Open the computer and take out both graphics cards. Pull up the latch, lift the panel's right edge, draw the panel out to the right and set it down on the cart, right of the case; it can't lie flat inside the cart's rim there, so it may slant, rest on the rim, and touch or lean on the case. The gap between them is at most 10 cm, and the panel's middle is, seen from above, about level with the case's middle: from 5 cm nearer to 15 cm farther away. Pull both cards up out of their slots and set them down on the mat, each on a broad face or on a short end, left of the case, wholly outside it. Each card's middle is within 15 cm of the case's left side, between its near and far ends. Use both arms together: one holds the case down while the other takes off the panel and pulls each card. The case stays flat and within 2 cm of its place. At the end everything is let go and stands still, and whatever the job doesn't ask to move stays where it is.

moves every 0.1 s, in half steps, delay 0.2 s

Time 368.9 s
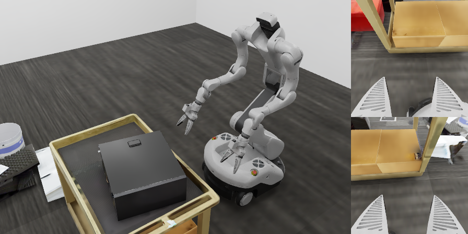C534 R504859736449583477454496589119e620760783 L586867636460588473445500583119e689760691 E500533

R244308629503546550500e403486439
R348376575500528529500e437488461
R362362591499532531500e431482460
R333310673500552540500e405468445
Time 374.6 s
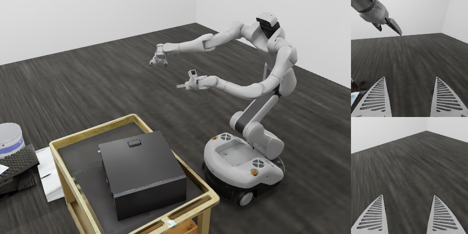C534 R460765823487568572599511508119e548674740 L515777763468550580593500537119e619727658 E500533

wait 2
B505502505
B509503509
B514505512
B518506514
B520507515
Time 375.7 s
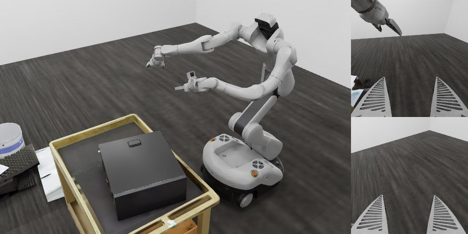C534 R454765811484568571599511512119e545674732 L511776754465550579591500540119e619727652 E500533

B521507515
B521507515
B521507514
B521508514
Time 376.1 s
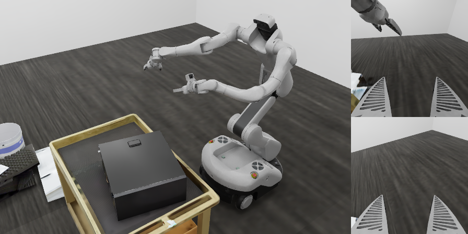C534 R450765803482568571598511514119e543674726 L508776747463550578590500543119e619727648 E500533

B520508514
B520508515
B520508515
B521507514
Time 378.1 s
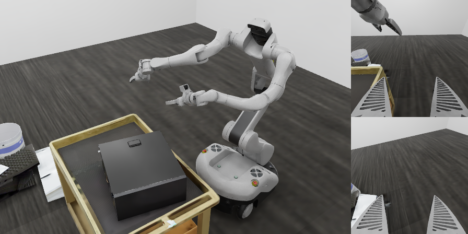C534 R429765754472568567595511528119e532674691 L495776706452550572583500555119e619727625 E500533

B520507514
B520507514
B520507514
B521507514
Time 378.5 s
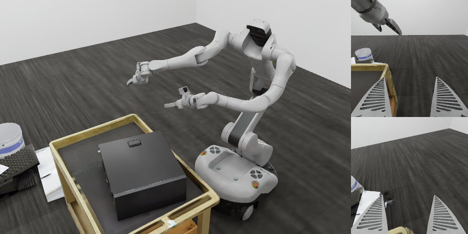C534 R426765742470568566594511531119e531674683 L493776697450550570581500558119e620727619 E500533

B521508514
B521508515
B521508515
B521507515
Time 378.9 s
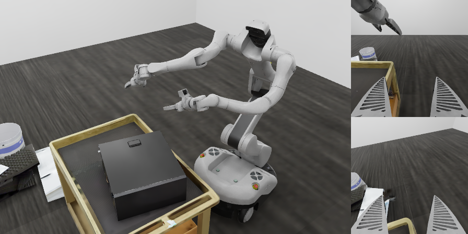C534 R423765732468568566593511534119e530674675 L492776689448550569580500560119e620727615 E500533

B521507514
B521507514
B521507514
B521507514
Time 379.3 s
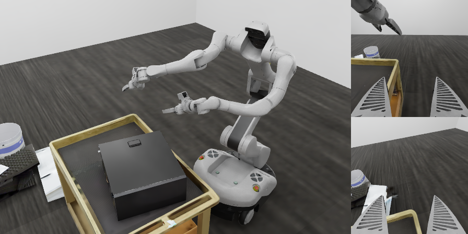C534 R420765723466568565592511536119e529674669 L490776681446550568578500562119e621727611 E500533

B520507514
B520507514
B520507515
B521507515
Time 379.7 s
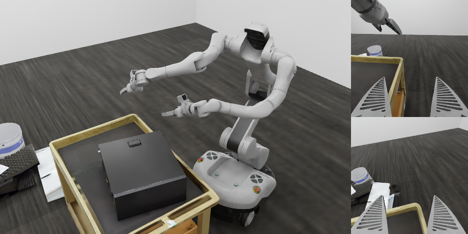C534 R418765711464568564591511539119e528674661 L489776672444550566576500565119e622727606 E500533

B521507514
B521507514
B521508514
B521508515
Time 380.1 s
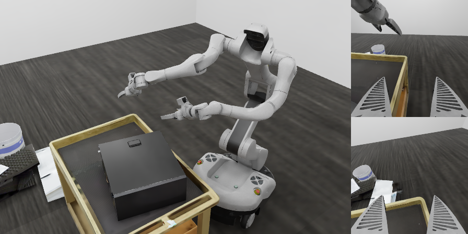C534 R416765701462568563590511542119e527674653 L488776663442550564574500567119e623727601 E500533

B521508515
B521507514
B521507514
B521507514
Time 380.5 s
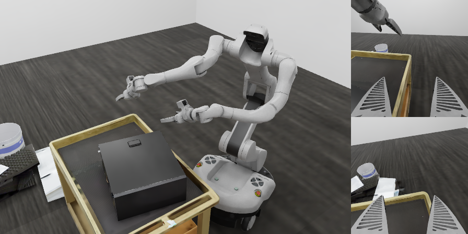C534 R415765691461568562589511544119e527674647 L488776656440550563572500569119e624727597 E500533

B521507514
B521507514
B521507515
B520507515
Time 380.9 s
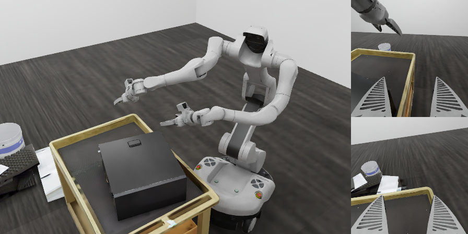C534 R413765681459568560588511547119e527674639 L487776647438550561570500571119e625727592 E500533

B520507515
B520507514
B521507514
B521507514
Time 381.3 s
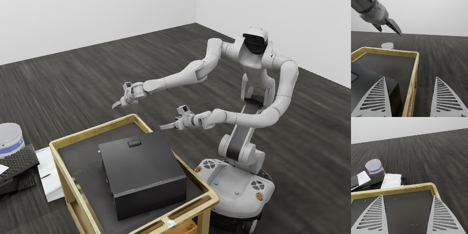C534 R412765668457568559586511550119e527674631 L487776638436550559568500573119e627727587 E500533

B521507514
B521507514
B521507514
B521507515
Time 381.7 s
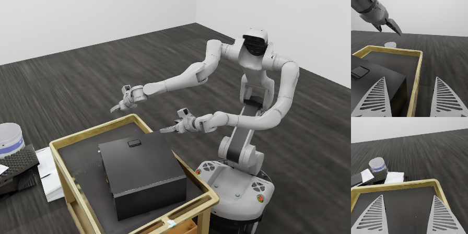C534 R411765658455568558585511552119e528674624 L488776629435550557566500575119e628727583 E500533

B521507514
B521507514
B521507514
B521507515
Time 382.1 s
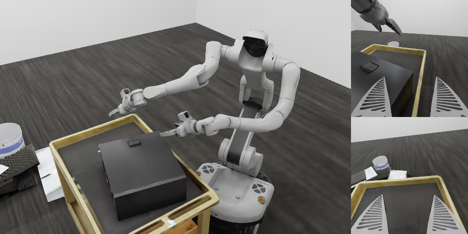C534 R411765647454568557583511554119e528674617 L488776621433550555564500577119e630727579 E500533

B521507515
B521507515
B521507514
B521506514
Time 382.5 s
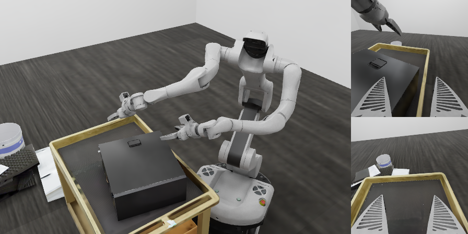C534 R411765638452568555582511557119e529674610 L489776613432550553562500579119e632727575 E500533

B521506514
B521506514
B520507515
B520507515
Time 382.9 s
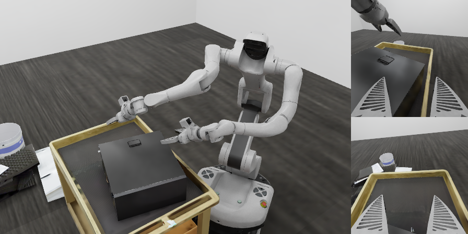C534 R411765627451568554580511559119e530674603 L489776605430550551560500580119e634727570 E500533

B520507515
B521507514
B521507514
B521507514
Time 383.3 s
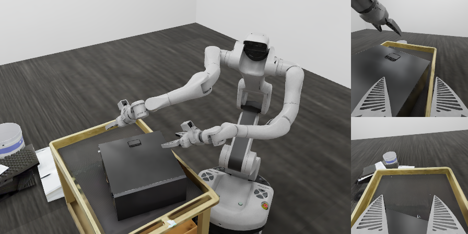C534 R412765615449568552578511562119e531674595 L491776595429550549557500582119e636727566 E500533

B521507514
B521506514
B521506514
B521506514
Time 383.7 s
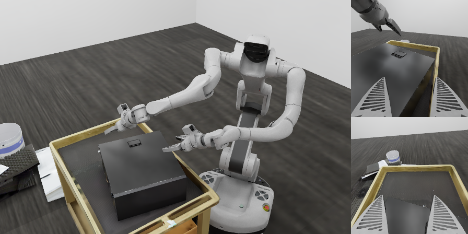C534 R413765604448568551576511564119e532674588 L492776587427550547554500584119e638727562 E500533

B521507515
B521507515
B521507515
B521507514
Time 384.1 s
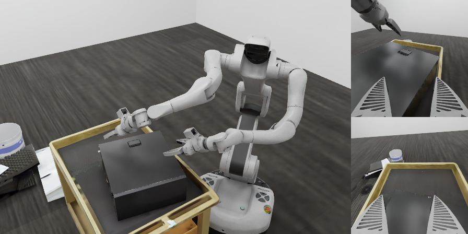C534 R413765595446568549575511566119e534674581 L493776580426550545552500585119e640727558 E500533

B521506514
B521506514
B521506514
B521506514
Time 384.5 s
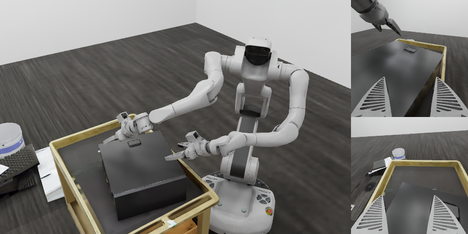C534 R415765583445568548572511568119e536674573 L495776570425550543549500587119e643727553 E500533

B521507514
B521507514
B521507515
B521507515
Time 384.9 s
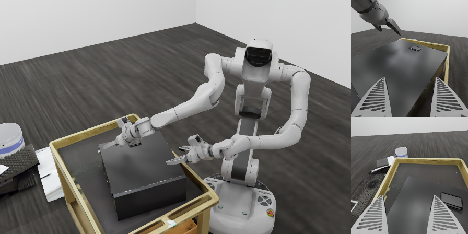C534 R417765572443568546570511570119e538674566 L498776562423550540547500588119e645727549 E500533

B520506514
B520506514
B520506514
B521506515
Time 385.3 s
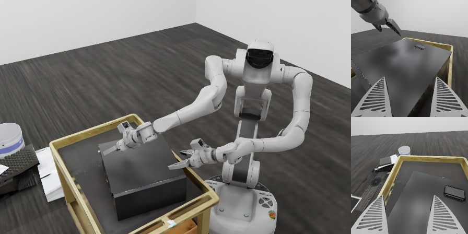C534 R419765563442568545569511572119e540674560 L500776555422550539545500589119e648727546 E500533

B521507515
B521507515
B521507514
B521506514
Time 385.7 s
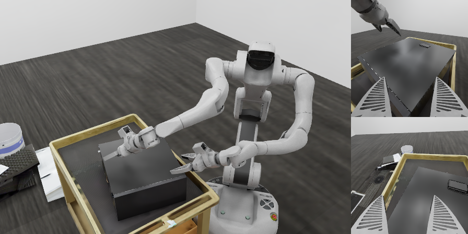C534 R421765553441568543566511574119e542674553 L502776547421550536542500591119e650727542 E500533

B516504510
B512503506
B507501503
hold
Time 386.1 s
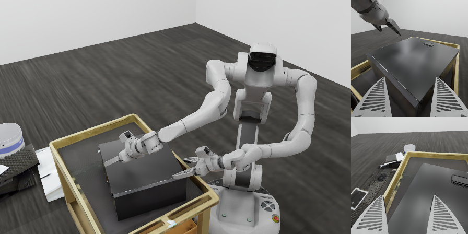C534 R423765543440568541565511576119e544674547 L505776540420550534540500592119e653727539 E500533

hold
hold
hold
E240560
E240560
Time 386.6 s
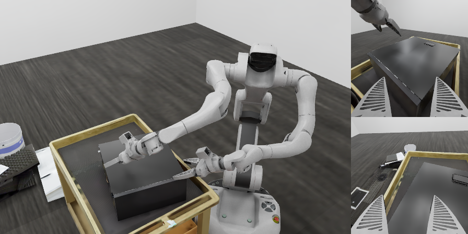C534 R424765542440568541564511576119e545674546 L505776538420550534539500592119e653727538 E495534

E287521
E360501
E431500
E484500
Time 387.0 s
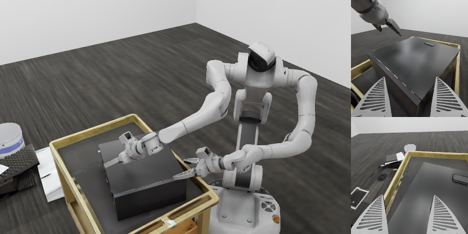C534 R424765542440568541564511576119e545674546 L505776538420550534539500592119e653727538 E458544

hold
hold
R495500501497502501500e496496500
R482496503487506502500e487484502
R464490506473512503500e475466506
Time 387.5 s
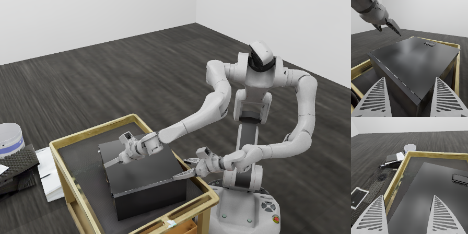C534 R424765542440569541565511576119e544672546 L505776538420550534539500592119e653727538 E447544

R448482513460520504500e465450512
R436474522449526507500e455434517
R425466532441532509500e449422528
R422460545435540513500e443412538
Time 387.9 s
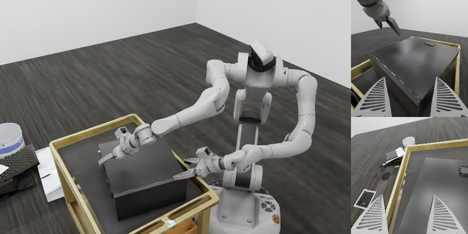C534 R414764543442576528572532562119e537664548 L505776538420550534539500592119e653727538 E447544

R426460559433546516500e440406551
R434460580432552518500e439404564
R450468601433558519500e439404576
R475486613437564516500e440410586
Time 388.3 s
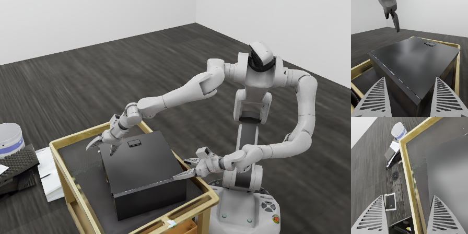C534 R399756555439578509579560516119e526647558 L505776538420550534539500592119e653727538 E447544

R505506621445568511500e442420594
R539526627453568505500e447430598
R572544622462566498500e452440602
R600556606469562493500e457454600
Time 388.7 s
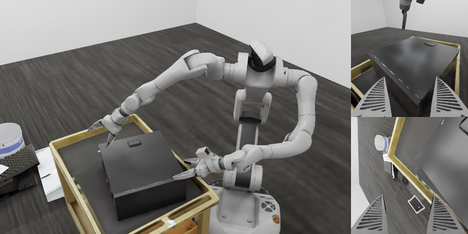C534 R398757579434575508565562456119e514632574 L505776538420550534539500592119e653727538 E447544

R622562588477556489500e463464594
R633562567483548485500e468476586
R630554547489540484500e472484574
R616542531490530485500e481490561
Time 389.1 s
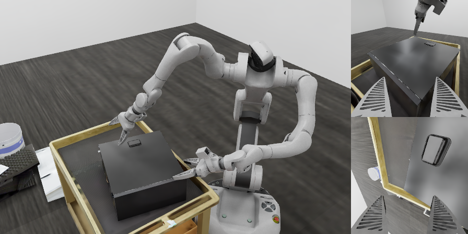C534 R421769599444580520543549424119e507624592 L505776538420550534539500592119e653727538 E447544

R591528519494520487500e487494546
R554516506498512492500e491498527
R523508500498506496500e496500511
R510504499
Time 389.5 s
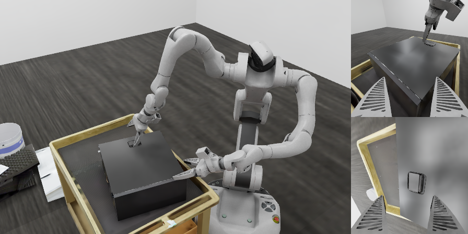C534 R438775604454585525534543417119e503622601 L505776538420550534539500592119e653727538 E447544

hold
hold
hold
R502502501500500500486 L500502500500500500475
R500504500500500500486 L500504500500500500475
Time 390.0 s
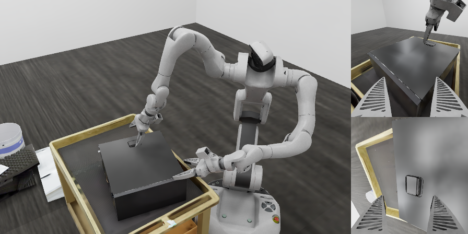C534 R440775604455586525534542416119e503622602 L505776538420550534539500592119e653727538 E447544

R497504501500500500494 L503504499500500500491
R499506502 L503506499
R499506502 L502508501
R499506502 L502508501
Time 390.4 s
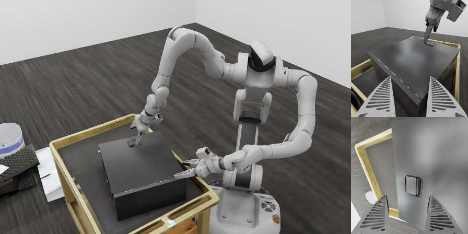C534 R440776603456586525534542416104e503623602 L505777538420550534539501592092e654727538 E447544

R499506502 L504510500
R497508501 L504510500
R497508501500498500486 L504510500501500498475
R498506499500498500485 L503510499501500498475
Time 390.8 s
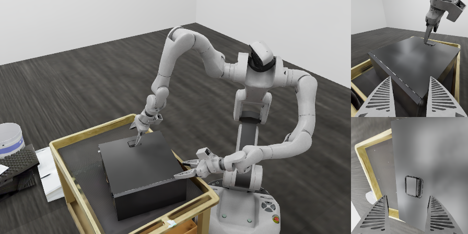C534 R440776604456586525533542416104e502623602 L505777538420550534539500592092e654727538 E447544

R499506502502498501494 L502508501500500500490
R498508503 L502506504
R501508503 L503508502
R499506502 L503510499
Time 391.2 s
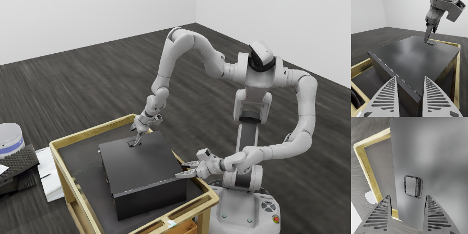C534 R439778604455586525533542416089e502624602 L506778538420550534539500592066e654727538 E447544

R499506502 L503510499
R499506502 L503510499
R497506501501498498486 L503510499501498498475
R497506501501498498486 L504510498501498498475
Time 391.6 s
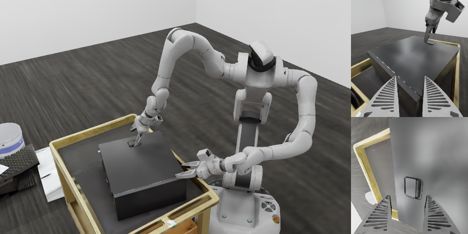C534 R440778604455586525533542416089e501625601 L506779538420550534539500592066e654728538 E447544

R501508503503500499494 L504510498500500500491
R501508505 L504510498
R501508503 L503510499
R501506503 L504510500
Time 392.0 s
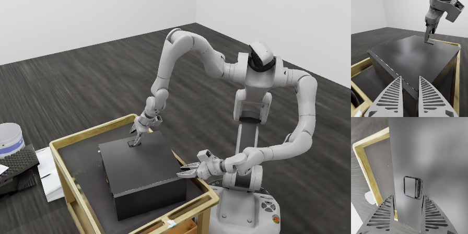C534 R439779604455586525534542416074e501625601 L507780538420549534539500592040e655728539 E447544

R499506502 L504510500
R499506502 L504510500
R499506502500498500486 L504510500499500497475
R499506502500498500486 L504510500499500497475
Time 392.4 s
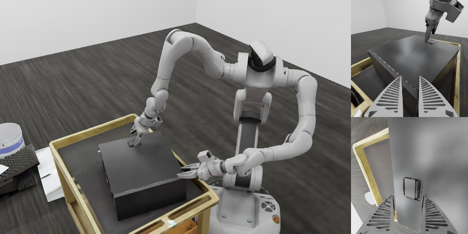C534 R439780604456586525534542416074e500626601 L507781538420549534539500592040e655728539 E447544

R498506503500498500494 L504510500498498499490
R497506505 L504510500
R499508506 L504512500
R499508506 L504512498
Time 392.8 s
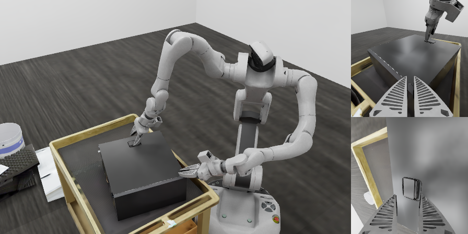C534 R439781604456586524534541416059e500626601 L507781538420550533539500592014e655729539 E447544

R498506503 L504510498
R498506503 L504510498
R496506502502498501486 L503510499501500498485
R497506501502498501486 L503510499501500498485
